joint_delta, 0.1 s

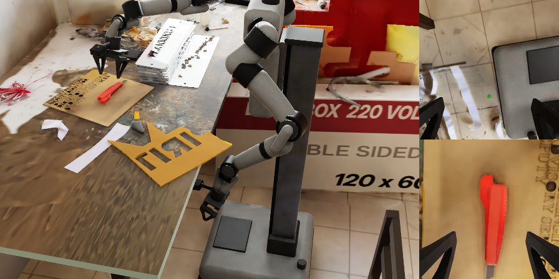R joints -59 -1 -49 -73 -2 61 -63, 580 116 91, 7 36 -93, 98 -19 0, 71. L joints 51 36 3 -110 9 32 -5, 172 261 -372, 29 -5 -95, -18 -98 -1, 90. Torso joints 703. Base. Camera -143 1644 1037, 18 -78 -60, -97 -22 0

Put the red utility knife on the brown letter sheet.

R468548500424532543483501 L500500500500500500500499 B500500500
